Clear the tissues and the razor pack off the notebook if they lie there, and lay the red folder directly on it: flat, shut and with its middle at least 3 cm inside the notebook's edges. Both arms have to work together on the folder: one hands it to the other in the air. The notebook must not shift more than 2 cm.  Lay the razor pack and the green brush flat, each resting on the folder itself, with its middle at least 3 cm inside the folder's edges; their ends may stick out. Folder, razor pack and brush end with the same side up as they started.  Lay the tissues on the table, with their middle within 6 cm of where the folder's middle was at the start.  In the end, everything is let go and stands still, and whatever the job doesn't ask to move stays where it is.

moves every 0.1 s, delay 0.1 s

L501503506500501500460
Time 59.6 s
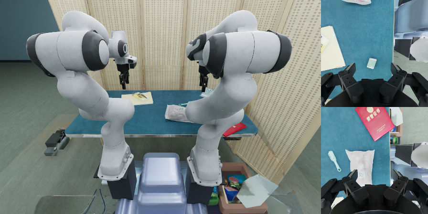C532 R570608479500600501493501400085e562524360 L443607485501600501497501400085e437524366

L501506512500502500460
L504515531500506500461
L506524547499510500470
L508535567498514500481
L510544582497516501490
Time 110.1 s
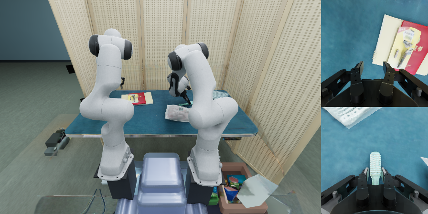C532 R567677555554583513524500403031e539550457 L406647558503599490591501541048e438539459

R499500497500500500476 L420470468507483502527
R499500497500500500476 L419469469507483503518
R499496497499500500476 L424471473506485503509
R499491497 L429474476506487503500
R498478498 L448481485505491502500
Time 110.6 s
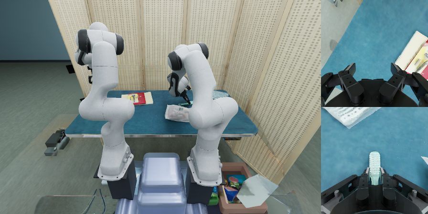C532 R567677555554583513523500403023e539550457 L373634544502600496579501561085e430531449

R497465498499499500490 L464488491503495502500
R487449500499494499490 L482495499
R478437501499489499490 L493499504
R457432503498480498490 L498501506
R440433503497473498490 L498501506
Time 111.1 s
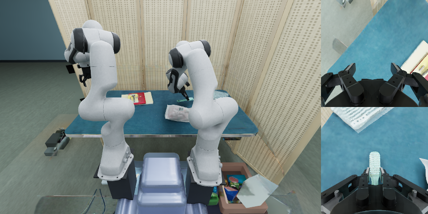C532 R562667558552584518529503404023e540545453 L359629537501600499573500568085e427530446

R424443504497467497490 L498501506
R417453505497464496490 L497501506
R413466508497462496490 L496501505
R412476512498460496490 L495500504
R412484518499458497490 L495501503
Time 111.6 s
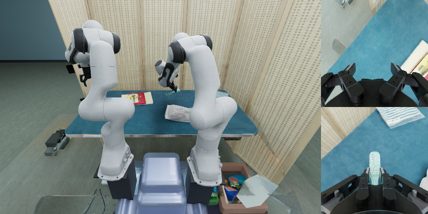C532 R530650562540584537565503424023e539537445 L360629538500600499574500568085e427530446

R412489523499458496490 L496501502
R411494526500458496490 L497502502
R409499530501458496490 L499502502
R407507532501458496490 L500501502
R408513534501458496490
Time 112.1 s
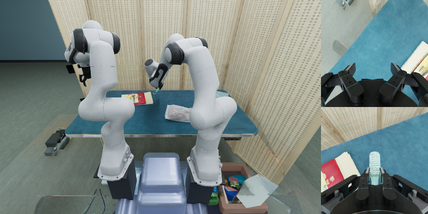C532 R493646567516584552594503466023e534541446 L358629539500600500574500567085e426530446

R410522535501461497490
R411529536502464497490
R422537533501472498490
R432543530501479499490
R453543525501486499490
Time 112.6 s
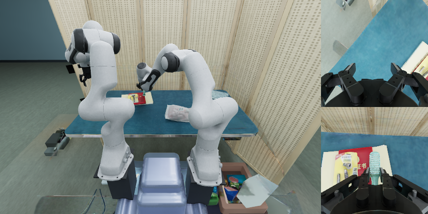C532 R461655573494584554600501509023e529556457 L358629539500600500574501567085e426530447

R470540521502491499490
R484532517502494499490
R490525514502496499490
R493517511502496498490
R494512510502496498490
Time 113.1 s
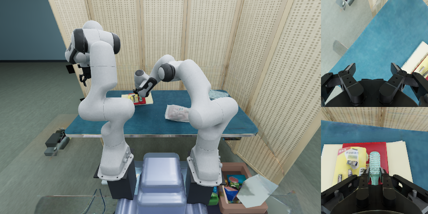C532 R453670577490584553599502516023e525571463 L358629539500600500574501567085e426530447

R495507509503496498490
R496504508503497498490
R497502507502497498490
R497502505502497497490
R497502505502497497490
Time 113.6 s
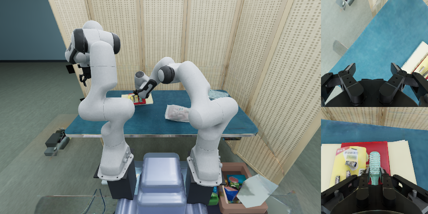C532 R452672578489584554599503517023e525575463 L358629539500600500574501567085e426530447

R497501504502497497490
R497501504502497497490
R497501503502497498490
R497501502
R497501501
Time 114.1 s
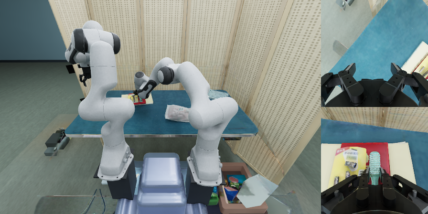C532 R452672579489583555598500519023e524575463 L358629539500600500574501567085e426530447

hold
hold
hold
hold
hold
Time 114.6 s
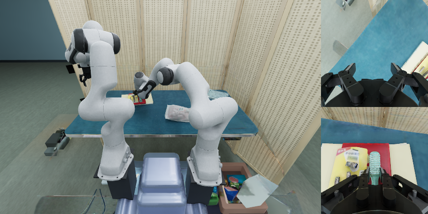C532 R451672579489583555598500520023e524576463 L358629539500600500574501567085e426530447

R501500499499500500514
R501500499499500500513
R501500499499500500513
R501500500500500500507
hold
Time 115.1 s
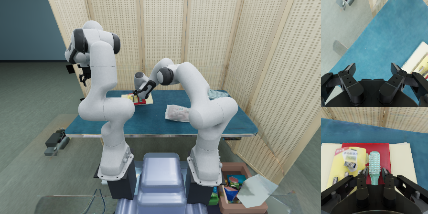C532 R451672579489583555598500520036e524576463 L358629539500600500574501567085e426530447

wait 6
R500494500
R501489500
R499476496499499499500
R498464492498498499500
R492455476495493498500
R490451459491488496500
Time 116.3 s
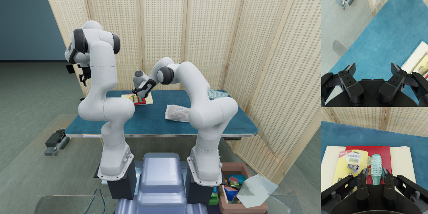C532 R449668579487582555598501522036e525574463 L358629539500600500574500567085e426530447

R484459433486481494500
R480467414483475492500
R477479400482471489540
R477487393481469487540
R478494391482468486540
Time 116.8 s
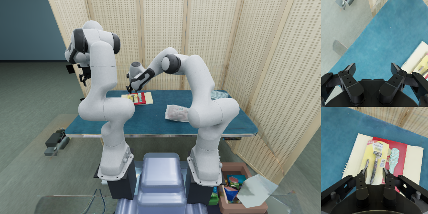C532 R438655559479590538588501547043e529560459 L358629539500600500574500567085e426530447

R478497393483467485537
R480501396485467484529
R480503398486467483521
R480509402488469483513
R479514404490470483505
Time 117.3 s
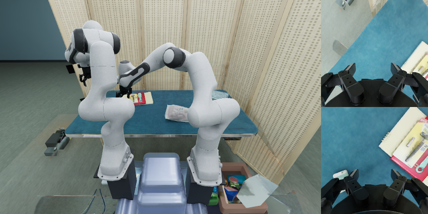C532 R425655522484598512561501579082e529554455 L358629539500600500574500567085e426530447

R481523415492475485500
R482532426494480487500
R489538448496487490500
R496541467498491493500
R503534487499495495500
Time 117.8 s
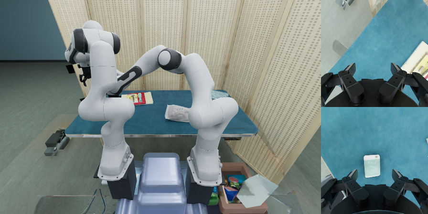C532 R416663492496600500538502593085e521555451 L359629539500600500574500567085e426530447

R506526499501497496500
R504514505502498497500
R501506505503499498500
R499501504503499498500
R499501503503499498500
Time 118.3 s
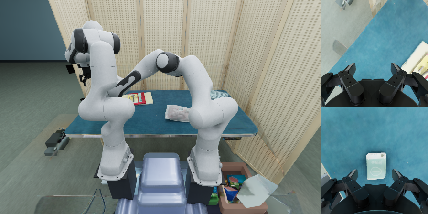C532 R417671490499600497535503593085e519559452 L359629539500600500574500567085e426530447

R500501502503499498500
R501502501503499498500
R501502501
hold
hold
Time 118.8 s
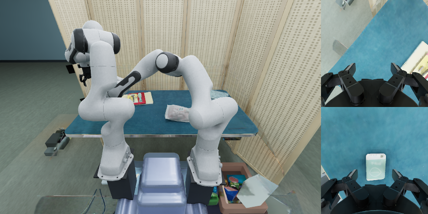C532 R417671490500600499534501594085e518559451 L359629539500600500574500567085e426530447

hold
hold
hold
hold
hold
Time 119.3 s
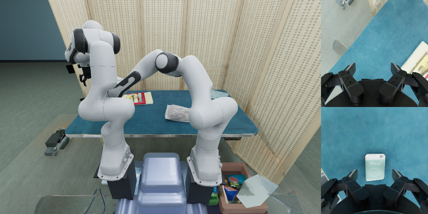C532 R417671490500600500534500594085e518559451 L359629539500600500574500567085e426530447

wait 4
R499502500
R498505500
R498512501
R497519502
R497521503
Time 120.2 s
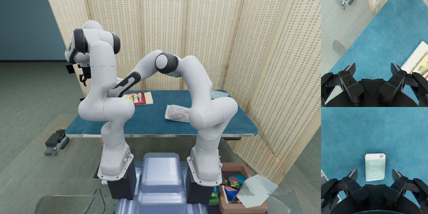C532 R417672490501600500535500594085e518560451 L359629539500600500574500567085e426530447

R497521503
R496515503
R495509503
R494504503
R494501502
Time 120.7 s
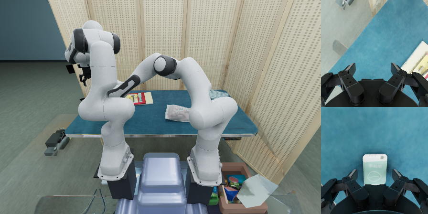C532 R417678490503600499535500594085e516564452 L359629539500600500574500567085e426530447

R495501502
R496501502
R497502502500500502460
R498502501500500502460
R499501500500500501460
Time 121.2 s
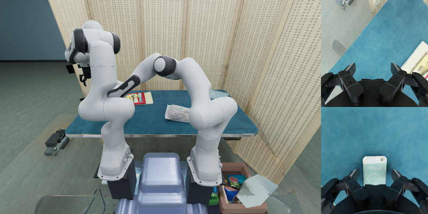C532 R416678491501600500535500594077e516564452 L359629539500600500574500567085e426530447

R500501499500500501460
R501500499500500500460
R501500499500500500460
R501500499500500500460
R502500499500500500460
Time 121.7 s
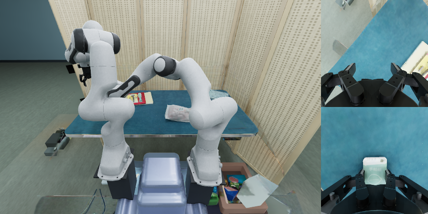C532 R416679491500600500535500594043e516564452 L359629539500600500574500567085e426530447

R502500499500500500460
R502500499500500500460
R502500499
R502500499
R502500499
R502500499
R502500499
R502500499
R502500499
R502500499
R502500499
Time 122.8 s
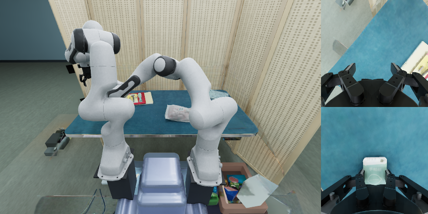C532 R416679491500600500535500594043e516564452 L359629539500600500574500567085e426530447

R502500499
R502500499
R502500499
R502500498
R502500499
R502496499
R501492499
R502479499
R502467500
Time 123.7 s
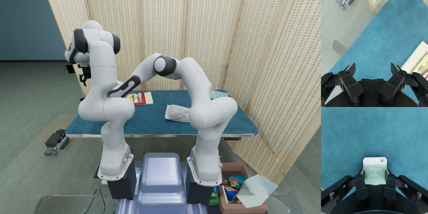C532 R416678491500600501535500594043e517563452 L359629539500600500574500567085e426530447

R513454500
R525445498499502499490
R549442495498503499490
R569443492498504499490
R586449490498505499490
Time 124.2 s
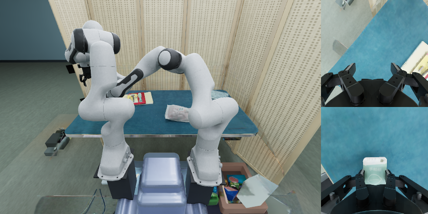C532 R421668491499600501536499593043e522555451 L359629539500600500574500567085e426530447

R595454489499504500490
R599462487500504501490
R600467486501504501490
R600471486502503501490
R599472487502503501490
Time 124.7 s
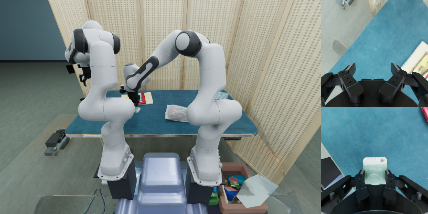C532 R454655490501600498544502590043e543533441 L359629539500600500574500567085e426530447

R598475488503503501490
R596477490504503500490
R595479491505503500490
R593481492505503501490
R592482494506502501490
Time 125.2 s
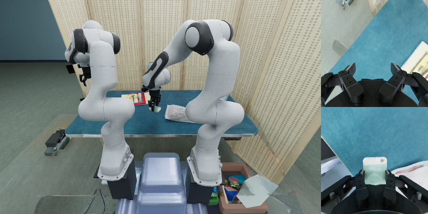C532 R496651485501600495553504585043e552519412 L359629539500600500574500567085e426530447

R590483496506502501490
R588485496505502502490
R586486496505501502490
R584488497504501503490
R584490498504501503490
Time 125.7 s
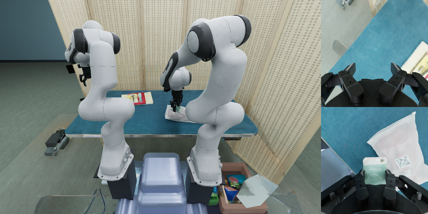C532 R535649481503600497560501580043e553516392 L359629539500600500574500567085e426530447

R584492500504501503490
R586494502504501502490e502501491
R588498503503501501490e503499504
R590501504503501500490
R591504505503500500490
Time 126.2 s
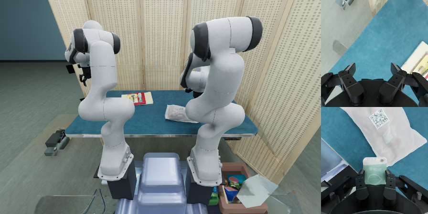C532 R570650477500600498567502575043e556517387 L359629539500600500574500567085e426530447

R591508506502500500490
R591516508501500500490
R592523510
R590530514500498500490
R588536516500498501490
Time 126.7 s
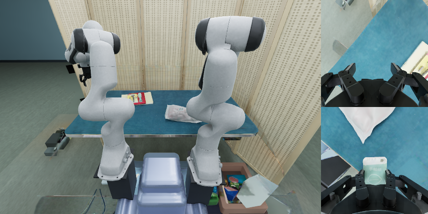C532 R603655472501600500571500570043e562516395 L359629539500600500574500567085e426530447

R574540517
R560541518499497500490
R540539520499496500490
R525536521500495499490
R517530521500495499490
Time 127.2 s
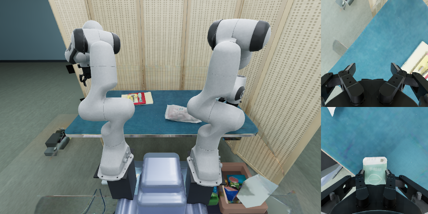C532 R623668471499600499573501568043e577519413 L359629539500600500574500567085e426530447

R514524520501495499490
R513518520501495499490
R513513520501495499490
R512508520501495499490
R512505519502495499490
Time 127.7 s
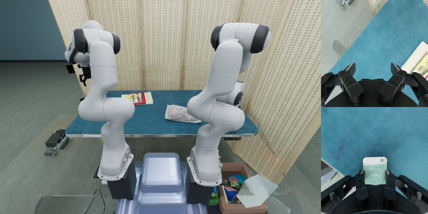C532 R624677472499600498573502568043e583522421 L359629539500600500574500567085e426530447

R511503519502495499490
R511502519502495499490
R511501519502496499490
R511500519502496499490
R511500518501496499537
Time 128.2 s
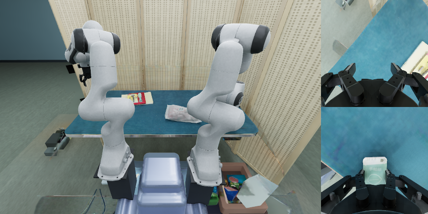C532 R625677472500600499572501569043e584523422 L359629539500600500574500567085e426530447

R509501516501497500537
R506502512500498500537
R502502506500499501530
R500501502500499501522
R498500499500500501514
